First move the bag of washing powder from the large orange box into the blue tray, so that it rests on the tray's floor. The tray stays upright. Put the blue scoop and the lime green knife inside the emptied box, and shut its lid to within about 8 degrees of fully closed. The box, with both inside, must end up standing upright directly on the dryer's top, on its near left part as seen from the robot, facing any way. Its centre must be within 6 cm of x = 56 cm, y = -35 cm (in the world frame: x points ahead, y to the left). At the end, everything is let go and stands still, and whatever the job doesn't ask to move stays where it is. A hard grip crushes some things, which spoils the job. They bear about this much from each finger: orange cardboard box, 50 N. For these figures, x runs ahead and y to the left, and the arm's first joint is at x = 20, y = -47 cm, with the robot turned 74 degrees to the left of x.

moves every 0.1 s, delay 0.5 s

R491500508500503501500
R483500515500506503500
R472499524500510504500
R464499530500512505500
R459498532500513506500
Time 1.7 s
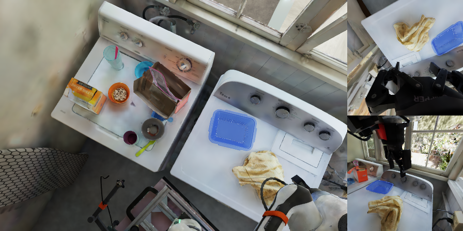C579 R623760228513597519439493579088e510670160

R457497531501514506500
R456496530501515506500
R456495528501515506500
R466495520501512505500
R466496520501512505500
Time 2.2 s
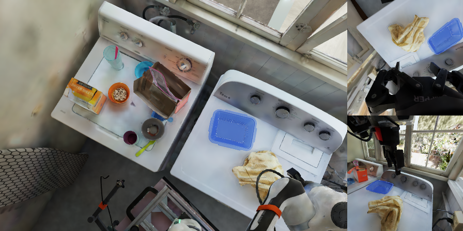C579 R617761235512598517446492584088e510670161

R465496521501513506500
R460497525501514507500
R466497520501511505500
R466496522500512505500
R465496523500513506500
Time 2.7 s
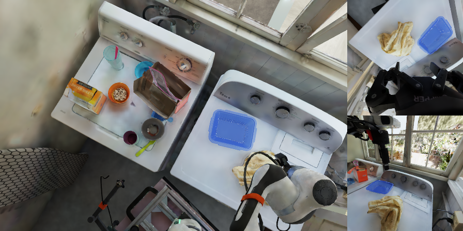C579 R604760247509598516461489591088e507670162

R461495526500514507500
R468494522500511505500
R469494524500512505495
R468494525500513506495
R464494529500514507495
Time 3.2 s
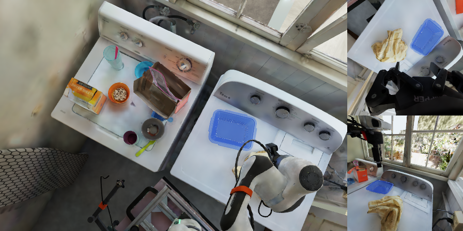C579 R592761256506599515475486596088e506670163

R470495524500511506500
R470496526500511506500
R469496528500513507500
R465497532500514508500
R471497527499511507500
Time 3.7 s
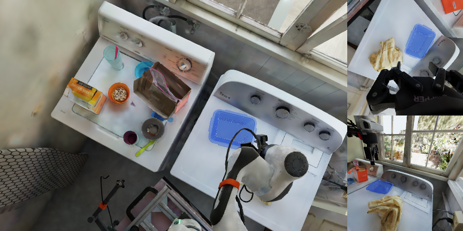C579 R582760264503599515488485598083e505670164

R470497528499511507500
R469497529499513507500
R465496533500514508500
R471496527499511507500
R470496528499511507500
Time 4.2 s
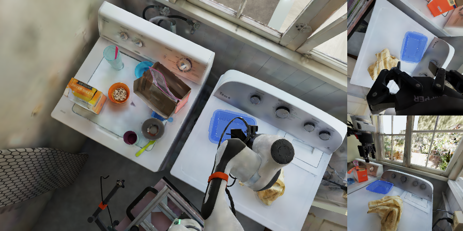C579 R569760275500599516504484599083e504670166

R469497530499513507500
R464497533500514508500
R470497528500511507500
R469497529500511507500
R469496532500513507500
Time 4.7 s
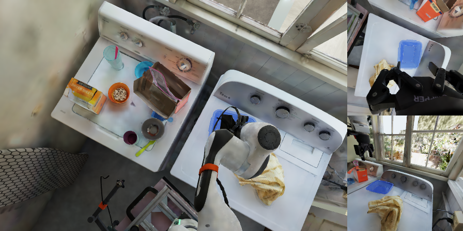C579 R558760285496599517518484597083e506670170

R465496536500514507500
R471497531500512506500
R470497532501512506495
R470498534501513507495
R466497538501514507500
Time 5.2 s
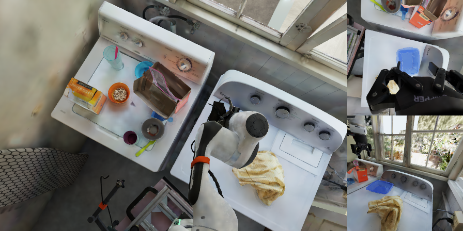C579 R547759294493598517532486594083e507670173

R472497532501511506500
R470497533501512507500
R470497535501513507500
R466497538501514507500
R472498532500511506500
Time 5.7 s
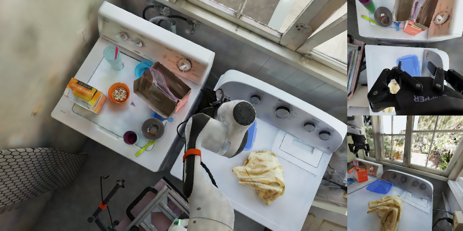C579 R536759303490598518546488588078e509670178

R472498533500511505500
R472498535500513505500
R468498538500514505500
R474498532500511504500
R475498531500510504500
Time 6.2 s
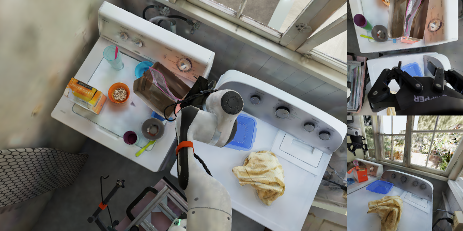C579 R524759314486597521559491580078e513671184

R479498529500510504500
R480498528501510504500
R481498526501509504500
R484498523501508503500
R489498518500506502500
